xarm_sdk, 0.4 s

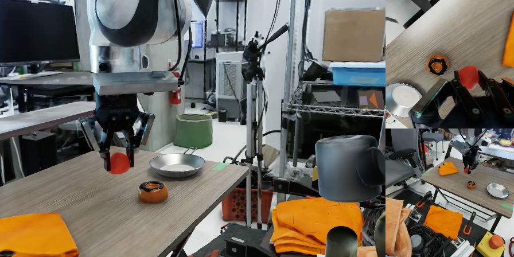R 623 47 88, 2 0 -100, 53 85 1, 41. Camera 176 588 320, 46 -86 -23, -88 -47 0
arm.set_servo_cartesian([623.5, 46.7, 87.6, 179.3, 0.7, 147.9])
arm.set_gripper_position(394)

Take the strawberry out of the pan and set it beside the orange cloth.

arm.set_servo_cartesian([636.2, 92.9, 38.1, 180.1, -0.4, 147.6])
arm.set_gripper_position(4)
